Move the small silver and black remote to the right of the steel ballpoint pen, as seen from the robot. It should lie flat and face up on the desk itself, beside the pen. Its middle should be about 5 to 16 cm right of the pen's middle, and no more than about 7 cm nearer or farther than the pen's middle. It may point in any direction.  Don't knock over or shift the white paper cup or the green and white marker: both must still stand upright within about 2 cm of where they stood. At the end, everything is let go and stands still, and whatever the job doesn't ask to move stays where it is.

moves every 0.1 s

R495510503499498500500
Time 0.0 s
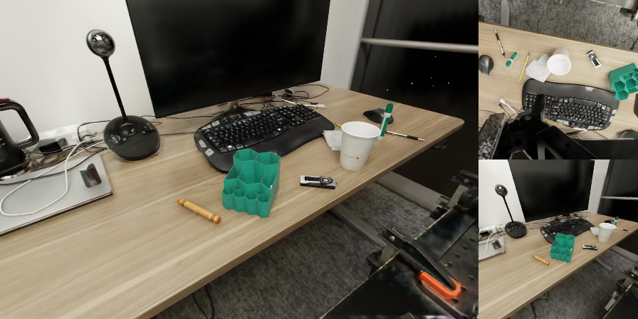C533 R590467335492597523427511432088e652416215

R490521505499497499500
R484533509498494499494
R480541511498492498494
R479541511498492498500
R478542511498491499500
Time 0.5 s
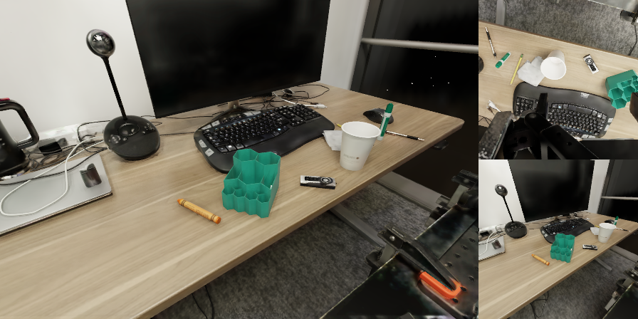C533 R585479338493598521431510428082e650413220

R478542511498491499500
R478542511498491499500
R482533509498492499500
R482533509498492499492
R481535510498492499492
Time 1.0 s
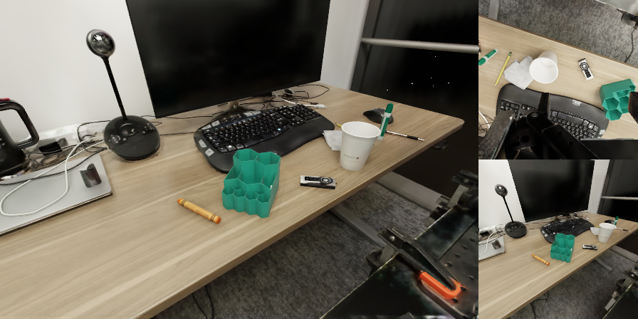C533 R578493342494598517438510422076e646408230

R478539511497491499495
R482533509498492500500
R481534510497492500500
R480536511497492500500
R478540511497492500500
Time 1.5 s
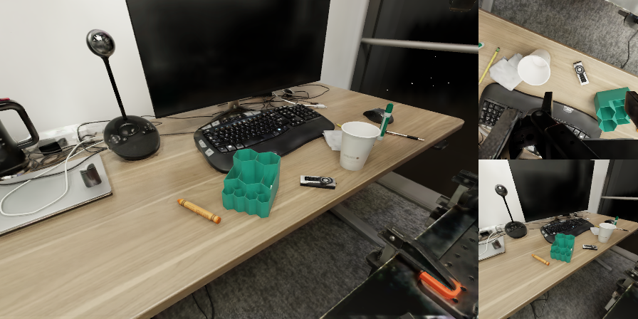C533 R572506345495599514445509417073e639405241

R481532510497493500500
R481534511497493500492
R479534512497492500492
R477537514497492500495
R480530512497493501500
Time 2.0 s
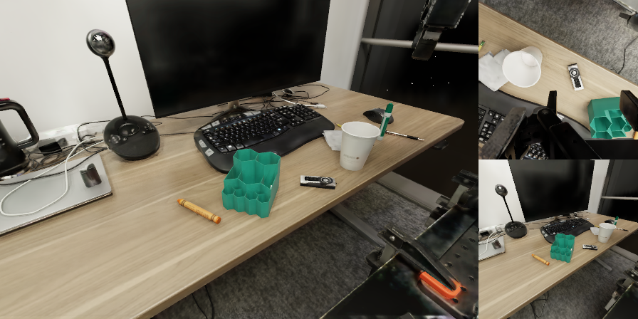C533 R566520347496599511452508413066e631403253

R479533514497493500500
R478535515497493500500
R476539516497492500500
R479532513497493500500
R479534514497493500491
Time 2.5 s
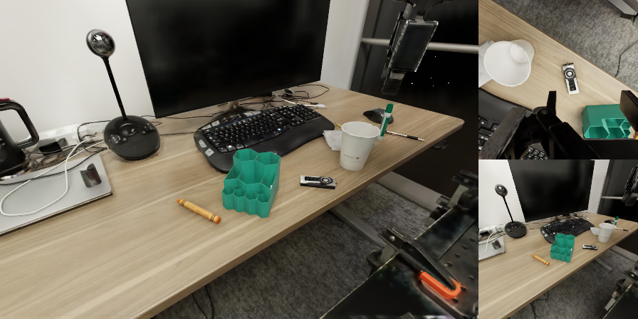C533 R560533350497600507459506409065e622405265

R478535515497493500491
R476539516498492500495
R479532514498493500500
R478534514498493500500
R477536514497493500500
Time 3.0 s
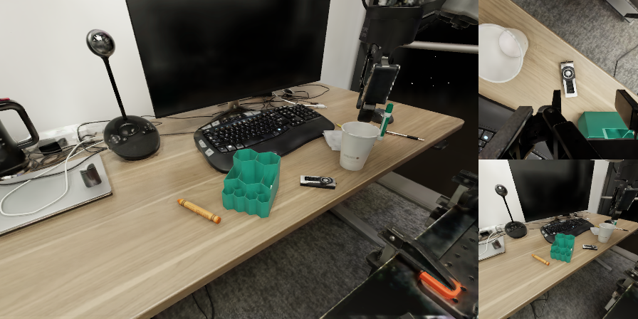C533 R555546354499600504466504406058e612409277

R475540514497492500500
R479533512498494500500
R480536512498494500500
R482539511498493500500
R481543511498492500500
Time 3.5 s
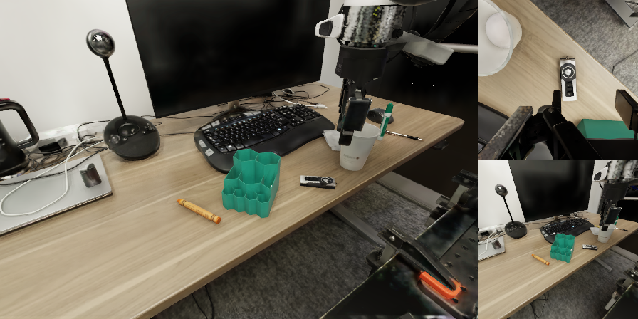C533 R549560357500600501474501404058e603416287

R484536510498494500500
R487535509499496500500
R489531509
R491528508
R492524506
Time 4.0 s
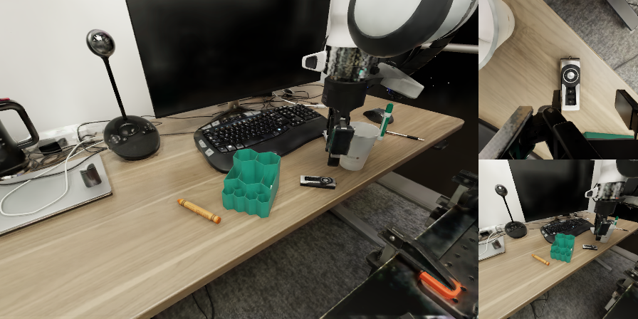C533 R547573358501600500476500403058e597423295

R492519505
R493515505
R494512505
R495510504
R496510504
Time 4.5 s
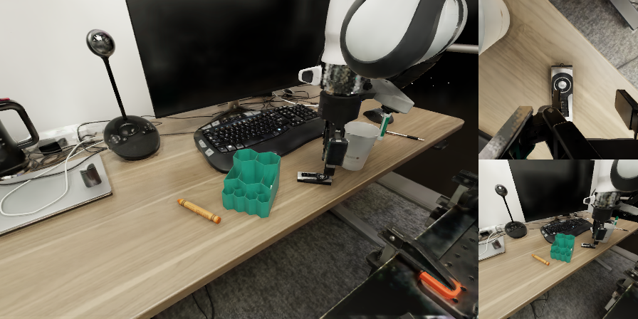C533 R546579359501600500477500403058e594427298

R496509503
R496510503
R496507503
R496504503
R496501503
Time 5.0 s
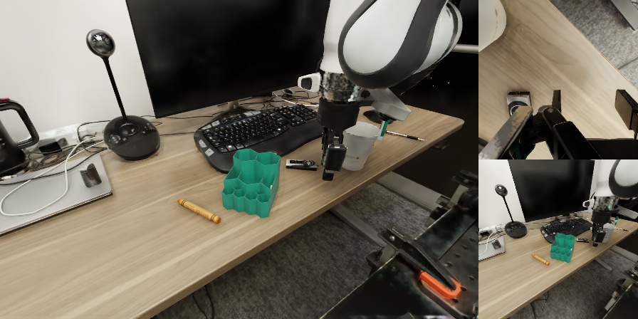C533 R546581359501600500477500403058e593429300

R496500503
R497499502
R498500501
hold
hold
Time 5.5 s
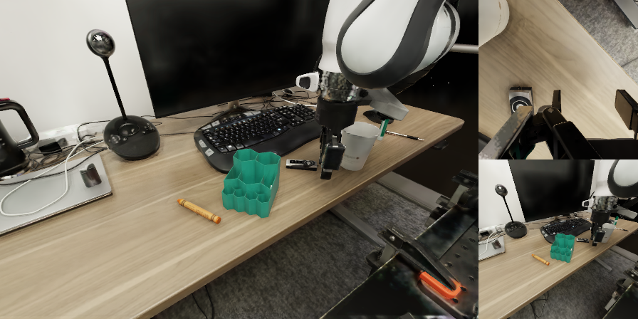C533 R545581359500600500478500402058e593429300

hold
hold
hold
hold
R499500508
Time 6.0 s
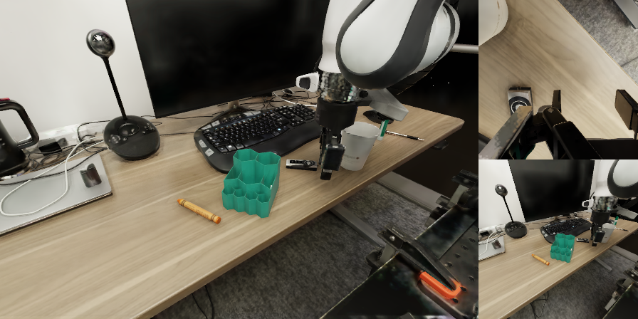C533 R545581359500600500478500402058e593430300

R497500515
R494500527
R494501533
R496501531
R498502528
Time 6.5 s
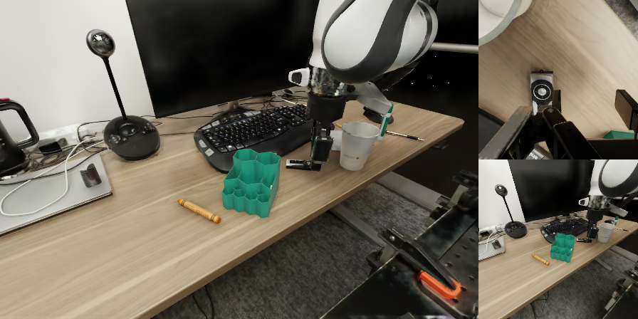C533 R541581368499600502478502402058e592433303

R499502524
R500502521
R500502518
R501501514
R503501510
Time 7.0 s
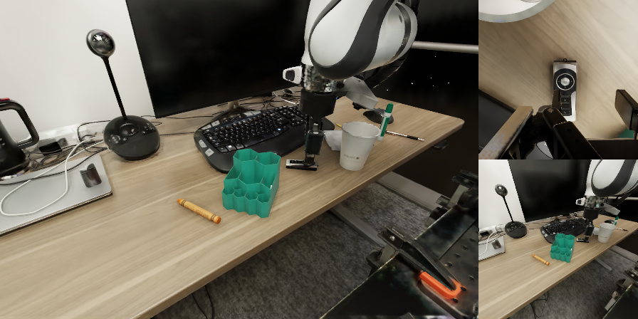C533 R540581375499600502478502402058e591436305

R503501508
R503500508
R503500509
R503500510
R504500507
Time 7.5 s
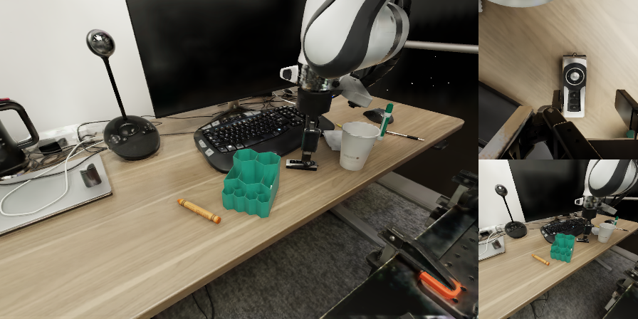C533 R539581378499600502478502402058e591438307

R505500504
R506500502
R506500500
R506500500
R505499500
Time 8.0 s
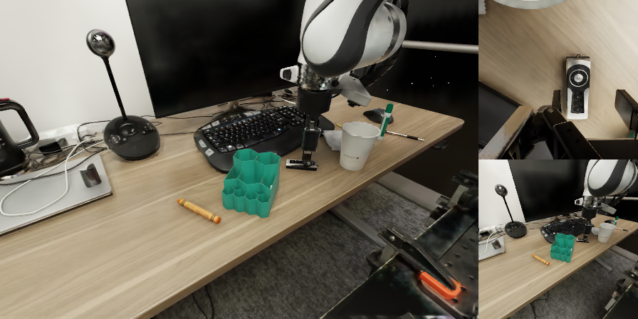C533 R540582379500600501478501402058e591439307

R503499500
hold
hold
R498500499
hold
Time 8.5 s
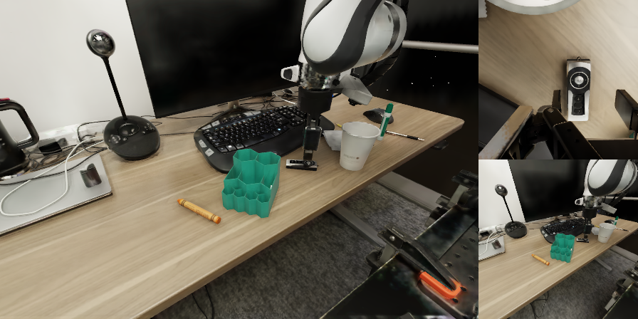C533 R540581379500600500478500402058e591439308

hold
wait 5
R498506502
R495511504
R493520506
R492527507500501500500
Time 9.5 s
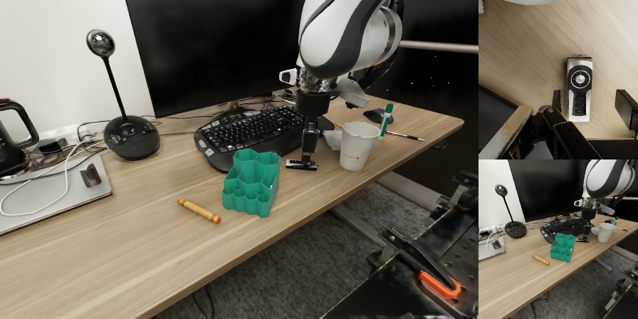C533 R539583380500600500478500402058e591440309

R493528506
R495527505
R496520505
R496514505
R496507505502501501460
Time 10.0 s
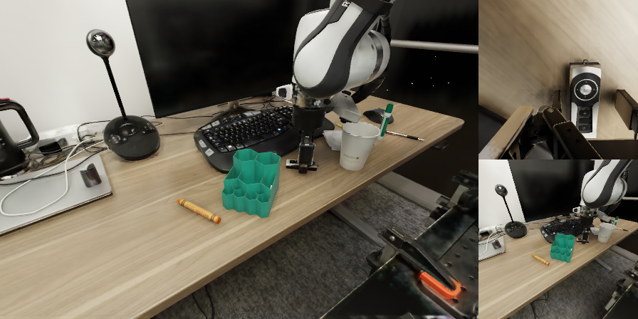C533 R538592380501600498478498402056e588447312

R496503505502501501460
R497501504502501501460
R498499502502501501460
R499500501502501501464
R499500500502501501472
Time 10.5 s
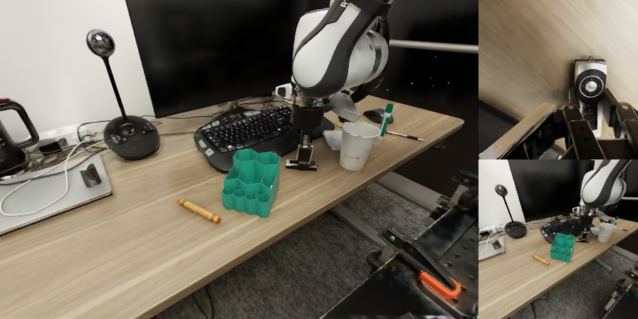C533 R538592381501600498478499402027e588447312

R499500500502501501472
R499500500502501501472
hold
hold
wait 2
R500493498
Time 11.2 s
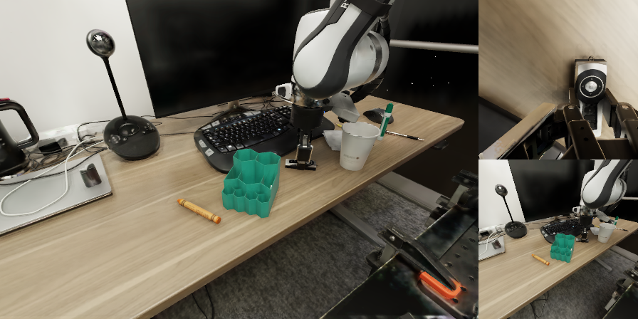C533 R537592382500600500478500402027e588447312

R501486498
R501471497
R501457497
R502448495
R504444492
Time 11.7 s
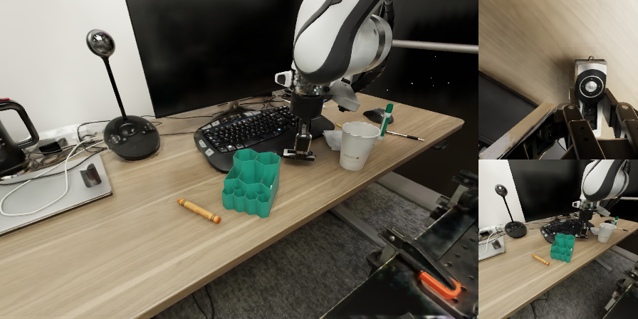C533 R536584384498600502478502402027e590443310

R506457490498501498490
R507472489497501498490
R507485489497501498490
R507493490498501498490
R506495492498501498490
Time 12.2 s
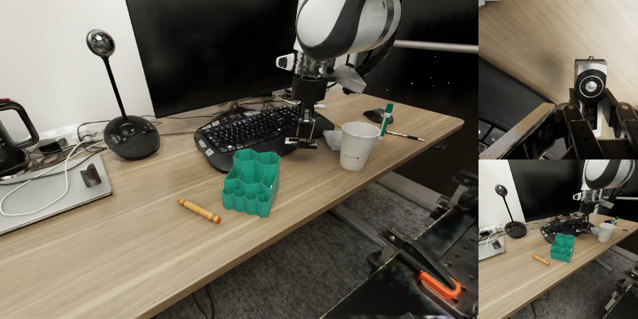C533 R537576383499600501478501402028e592437307

R505494493
R504493495
R502493497
R501495498
R501498499
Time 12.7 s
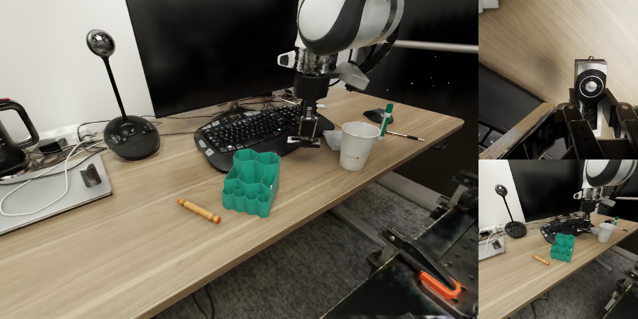C533 R538574381500600500477500403028e592436306

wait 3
R499501501
R499501502
R499501502
R499501502
R500501502
R500501502
R500501502
R500501502
R500501502
R500501502
R499501502
R499501502
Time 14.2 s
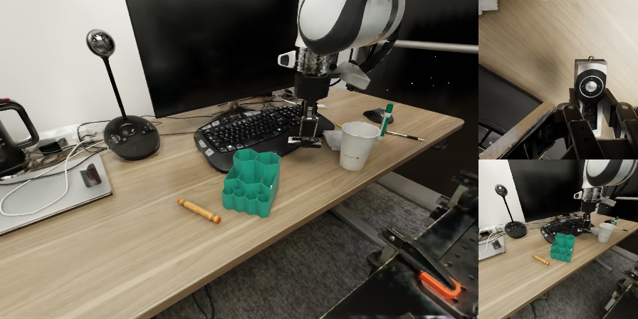C533 R538574381500600500477500403028e592436306

R499501502
R499501502
R499489502
R499476502
R505458503
R512443502
R529436506
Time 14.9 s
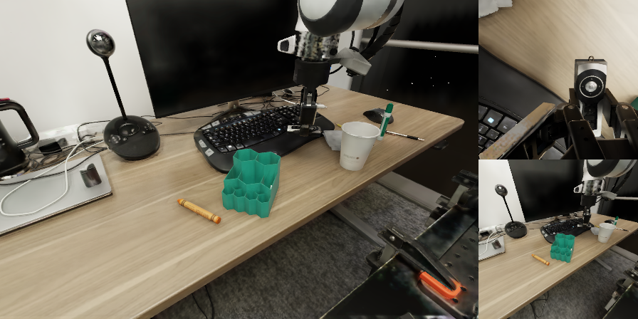C533 R538565384500600502476502403028e595432304

R543436509
R553453510
R557470509497498500490
R555484507497497500490
R539493501497497501490
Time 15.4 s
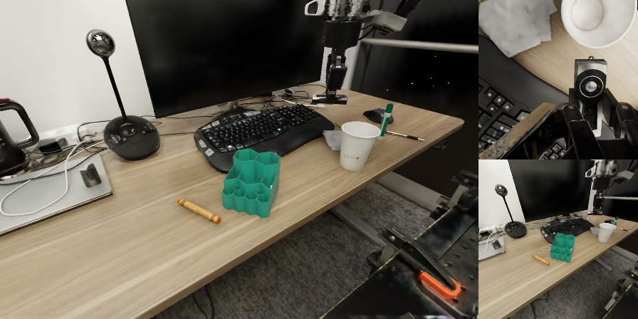C533 R555551392501600502474502403027e603425301

R536496501497497501490
R537496502497497501490
R542496505498497501490
R534495503498497502490
R536494504498497502490
